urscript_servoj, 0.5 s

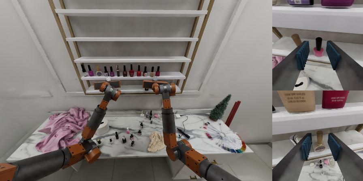R joints 146 -112 -96 -88 -33 79 13, 684 -152 477, 92 -16 -35, -18 -98 -1, 34. L joints -128 -110 127 -102 38 94 -33, 673 195 473, 89 16 -42, 17 -98 0, 34. Torso joints 327. Base. Camera 56 0 811, 84 -1 -55, -1 -100 0
servoj([2.5468, -1.9583, -1.6782, -1.5408, -0.5789, 1.3705, 0.2193]) # right
rq_move(157) # right
servoj([-2.2409, -1.9118, 2.2105, -1.7814, 0.6686, 1.6461, -0.5718]) # left
rq_move(157) # left
set_torso([0.327])
set_base([0.000, 0.000, 0.0000])

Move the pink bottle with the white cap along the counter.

servoj([2.5473, -1.9753, -1.7190, -1.6303, -0.5897, 1.4682, 0.1951]) # right
rq_move(156) # right
servoj([-2.2442, -1.9296, 2.2686, -1.8612, 0.6877, 1.7505, -0.5502]) # left
rq_move(155) # left
set_base([0.000, 0.000, 0.0007])
